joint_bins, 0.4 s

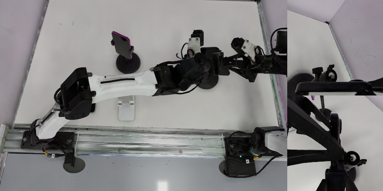R joints 6 61 51 -45 -41 -44, 249 -264 228, 37 69 -62, 89 -45 2, 25. L joints -73 132 114 -4 -30 -51, 274 -199 238, 71 -62 -32, -36 -72 59, 72. Camera -143 17 886, 37 2 -93, 3 -100 -1

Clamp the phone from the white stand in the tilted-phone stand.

128 127 127 129 127 129 122 128 128 128 127 124 128 161
